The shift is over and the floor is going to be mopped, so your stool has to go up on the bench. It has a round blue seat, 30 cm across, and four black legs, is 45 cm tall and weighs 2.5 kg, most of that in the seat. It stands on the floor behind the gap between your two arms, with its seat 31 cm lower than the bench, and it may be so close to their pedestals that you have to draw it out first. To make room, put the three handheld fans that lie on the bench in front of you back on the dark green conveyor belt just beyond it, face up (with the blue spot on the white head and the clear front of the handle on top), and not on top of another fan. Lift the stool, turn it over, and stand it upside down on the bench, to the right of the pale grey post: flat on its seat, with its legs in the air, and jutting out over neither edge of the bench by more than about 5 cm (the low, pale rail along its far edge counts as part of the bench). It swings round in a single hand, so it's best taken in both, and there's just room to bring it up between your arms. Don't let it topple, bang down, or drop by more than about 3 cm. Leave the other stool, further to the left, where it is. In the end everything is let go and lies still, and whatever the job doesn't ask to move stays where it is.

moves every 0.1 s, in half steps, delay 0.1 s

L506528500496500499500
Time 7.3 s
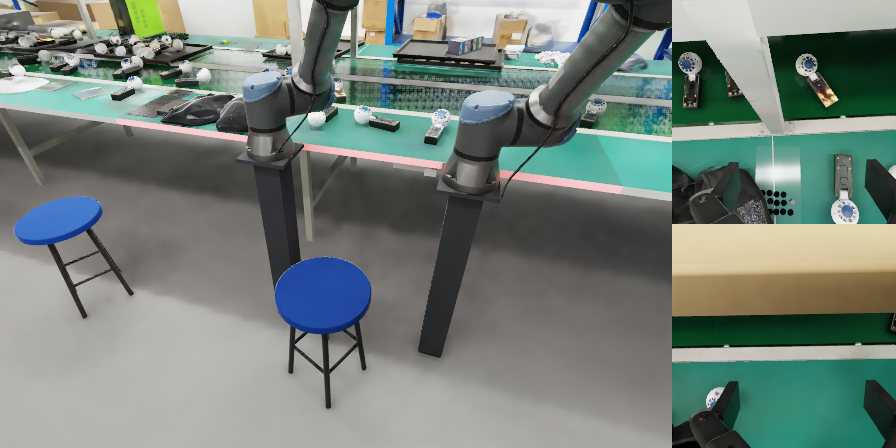C537 R637532559516588546595500468087 L463532616514588545594502466088

L529598497483500499500
L555682487469500501500
L575734466462498506500
L573724447465498509500
L553660450476500510500
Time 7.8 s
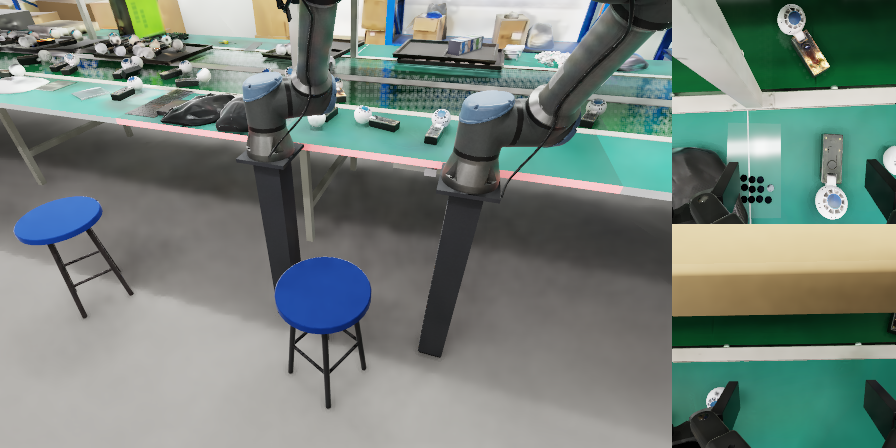C537 R637532559516588546595500468087 L473564612513595528594497466088

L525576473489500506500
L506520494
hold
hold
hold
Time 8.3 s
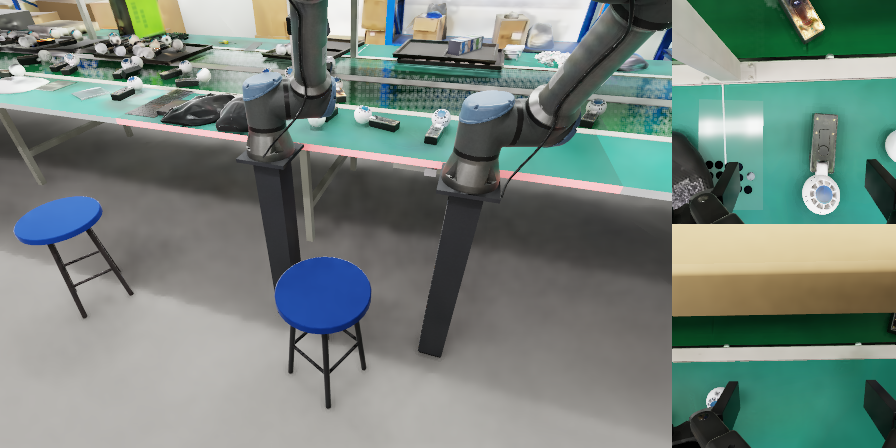C537 R637532559516588546595500468087 L478579607509597521594498467088

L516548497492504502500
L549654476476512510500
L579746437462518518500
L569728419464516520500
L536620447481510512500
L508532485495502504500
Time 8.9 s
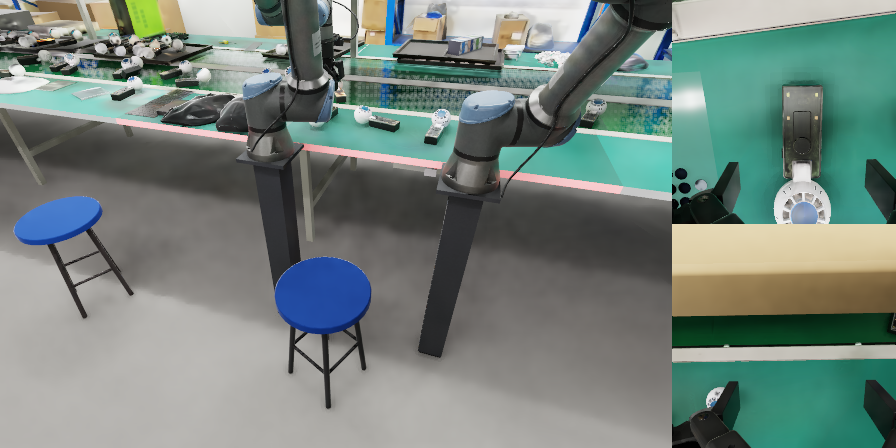C537 R637532559516588546595500468087 L489615597501600501591500458088

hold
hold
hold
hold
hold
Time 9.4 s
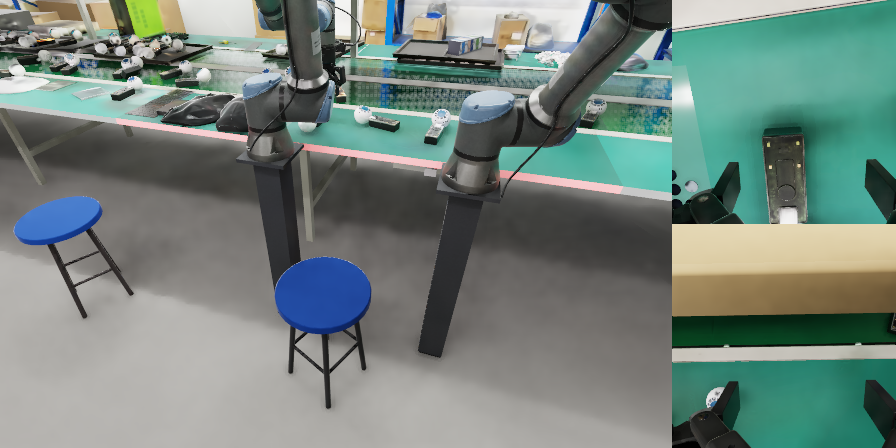C537 R637532559516588546595500468087 L490617596500600500591500458088

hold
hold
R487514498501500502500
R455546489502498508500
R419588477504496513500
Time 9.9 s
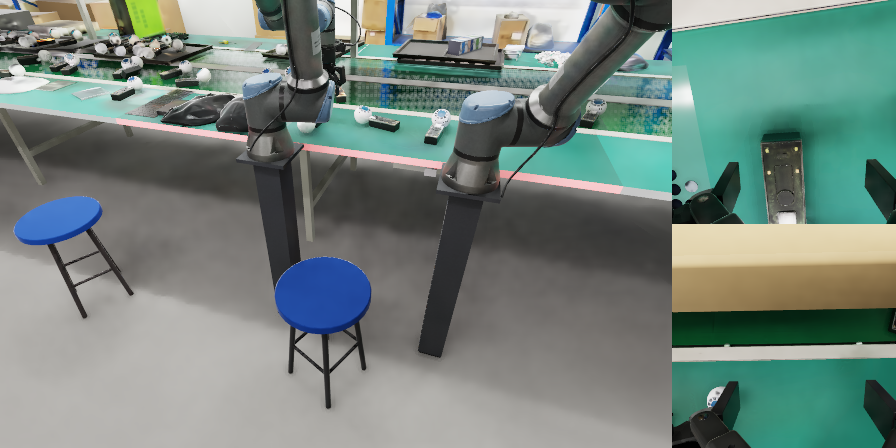C537 R635533558515588546595500468087 L490617596500600500591500458088

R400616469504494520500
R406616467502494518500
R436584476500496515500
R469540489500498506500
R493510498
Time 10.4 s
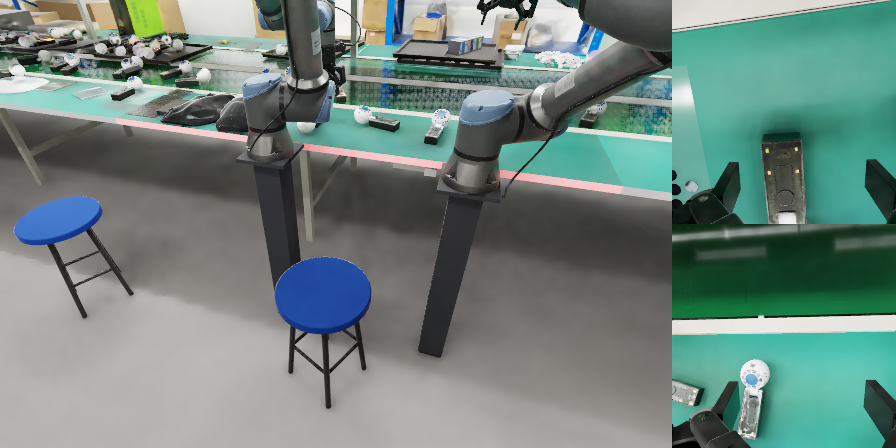C537 R617556552503588547595513471087 L490617597500600500591500458088

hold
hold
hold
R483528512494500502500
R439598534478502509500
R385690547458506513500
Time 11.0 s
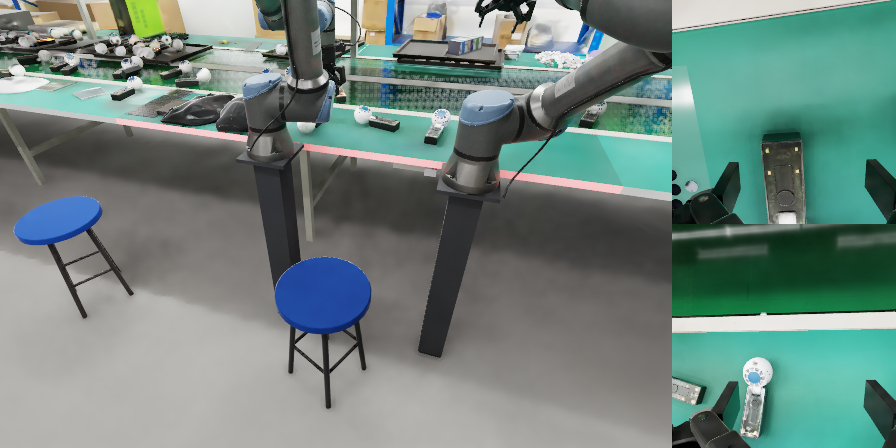C537 R615559553502589546595513471087 L490617597500600500591500458088

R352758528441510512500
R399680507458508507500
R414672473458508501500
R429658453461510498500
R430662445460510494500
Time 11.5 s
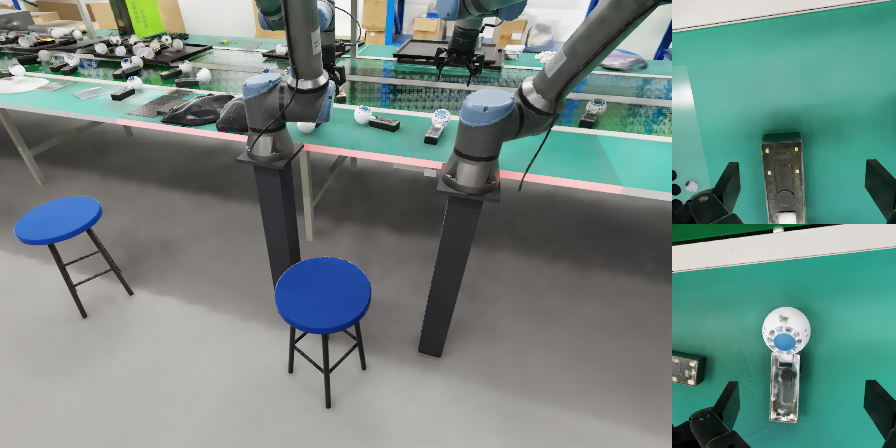C537 R591602556498599512592507461087 L490617597500600500591500458088

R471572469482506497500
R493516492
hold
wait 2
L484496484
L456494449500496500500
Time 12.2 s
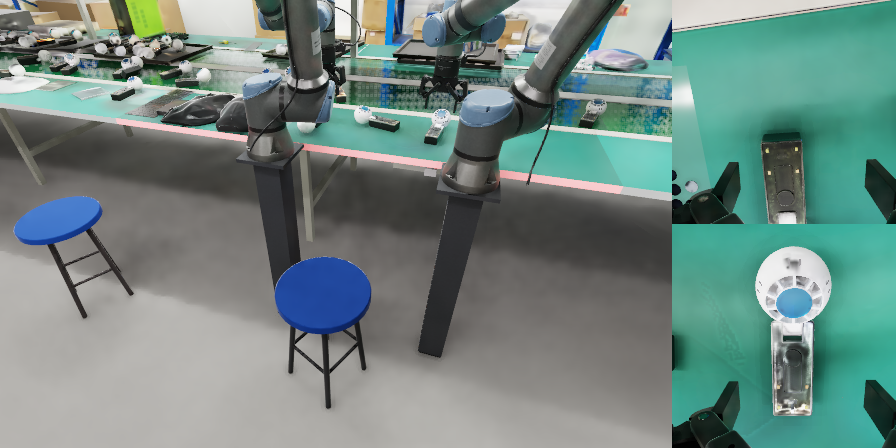C537 R585617550500600500591500458087 L490617596500600500591500458088

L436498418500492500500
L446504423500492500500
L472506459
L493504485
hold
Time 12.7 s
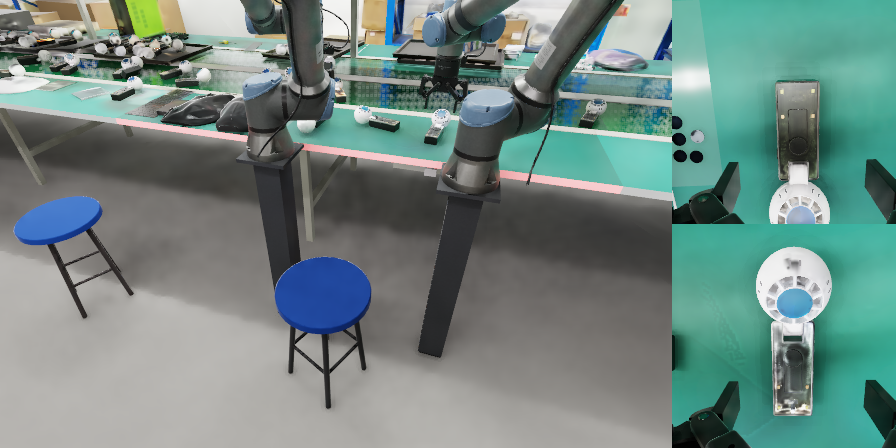C537 R585617550500600500591500458087 L480616584500600500592500462088

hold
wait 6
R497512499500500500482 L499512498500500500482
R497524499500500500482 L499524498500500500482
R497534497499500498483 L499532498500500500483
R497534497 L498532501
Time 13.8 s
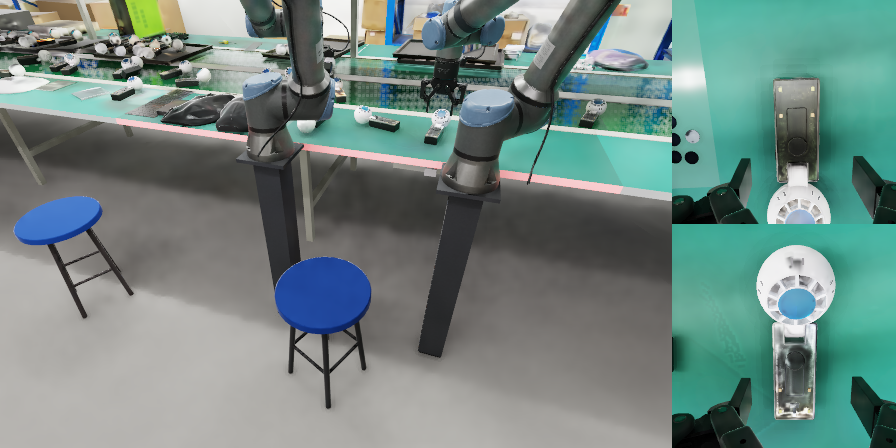C537 R585620551500600500591500458070 L480620584500600500592500462070

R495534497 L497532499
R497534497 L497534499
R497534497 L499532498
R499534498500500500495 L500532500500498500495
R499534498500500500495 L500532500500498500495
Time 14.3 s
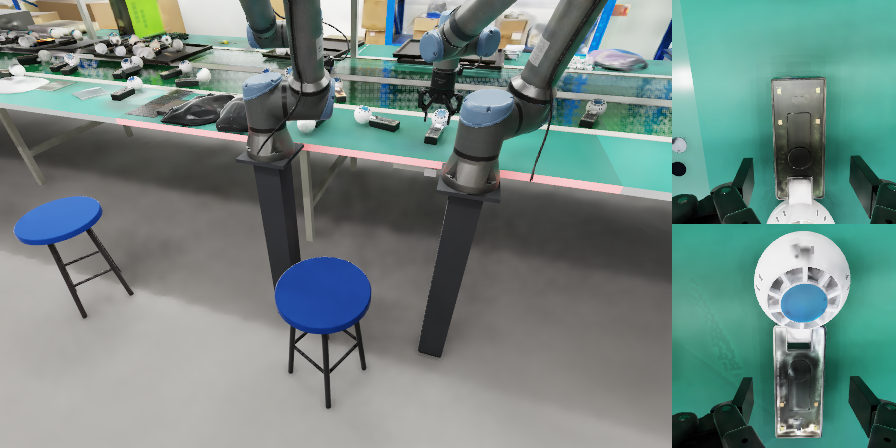C537 R584626550500600500591500458070 L480627583500600500592500462070

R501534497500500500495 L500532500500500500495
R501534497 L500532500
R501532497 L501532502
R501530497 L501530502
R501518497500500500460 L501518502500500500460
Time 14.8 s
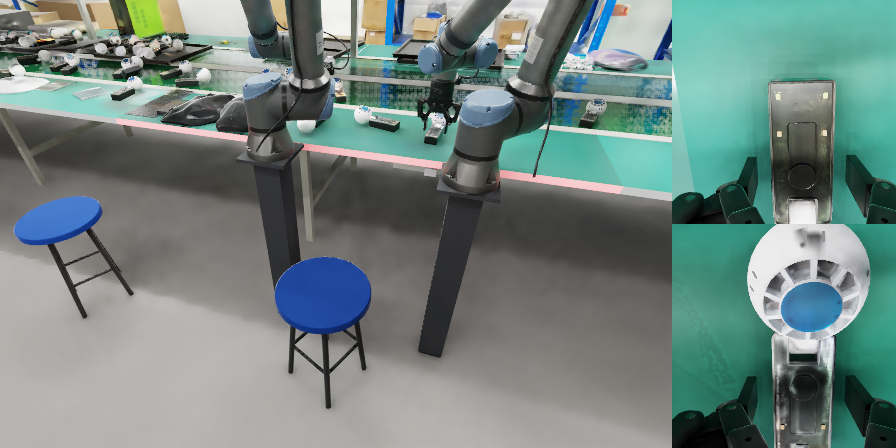C537 R584634550500600500591500458065 L480634583500600500592500462065

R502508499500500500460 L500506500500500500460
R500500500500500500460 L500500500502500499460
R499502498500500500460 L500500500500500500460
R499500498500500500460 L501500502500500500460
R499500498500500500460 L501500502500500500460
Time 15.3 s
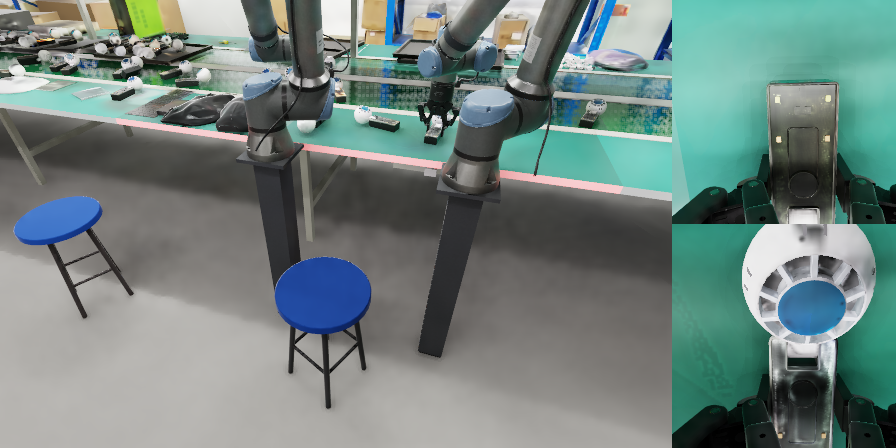C537 R584635550500600500591500458044 L480635583500600500592500462044

R502500499497500499460 L501500502500500500460
hold
hold
hold
hold
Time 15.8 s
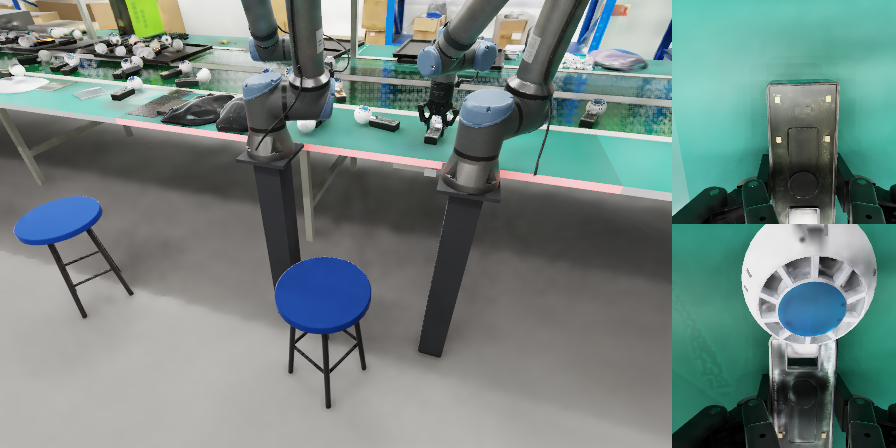C537 R584635550500600499591500458044 L480635583500600500592500462044

R500456500 L500454500
R500410500 L500408500
R499420503 L499418504
R499466503 L499466504
hold
hold
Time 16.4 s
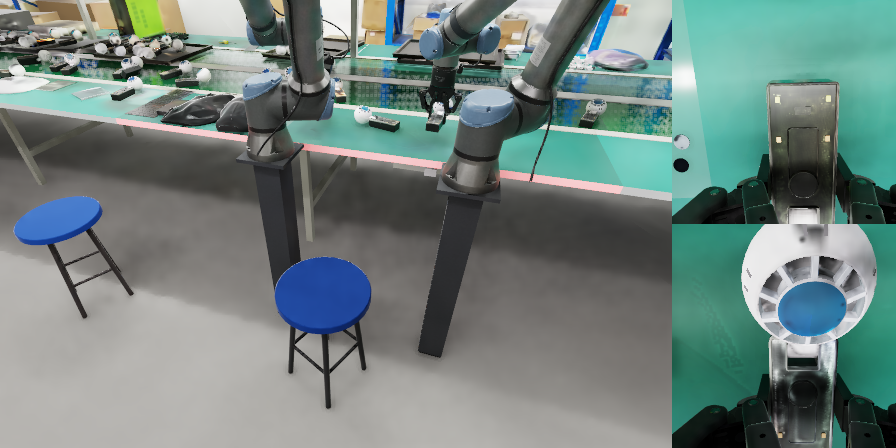C537 R584624550500600499591500458044 L480624583500600500592500462044

hold
L503496510
L510484530
L523468566
L540458600
L562456629
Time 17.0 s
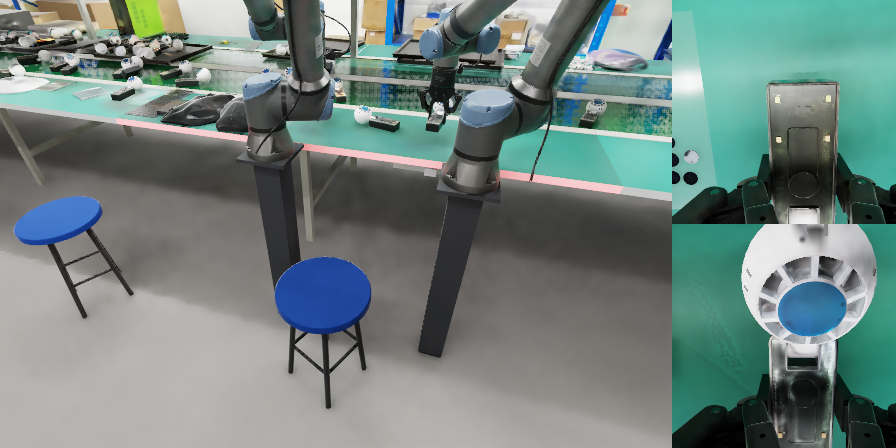C537 R584624550500600499591499458044 L483621591500600500592500462044

L583460650
L605472664
L627490669
L648512667
L662532654
